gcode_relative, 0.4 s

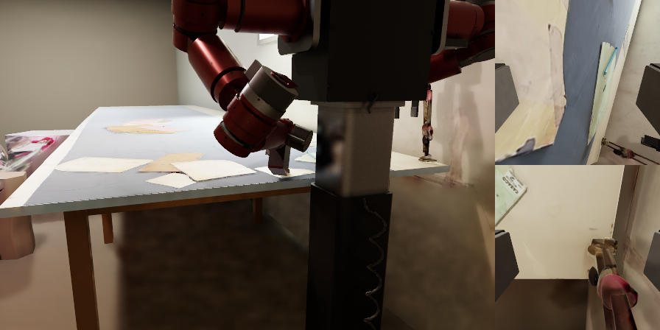R 298 -434 169, -3 -3 -100, 3 -100 3, 78. L 229 84 50, 72 -52 -46, 37 -28 89, 77. Camera -811 572 273, 92 -32 -21, -32 -95 0

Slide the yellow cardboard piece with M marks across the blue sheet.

T1 G91 G1 X0.0 Y0.0 Z0.0 A0.0 B0.0 C0.0 S76.8
T2 G91 G1 X-15.6 Y-0.8 Z-0.3 A0.0 B0.4 C-0.6 S77.8
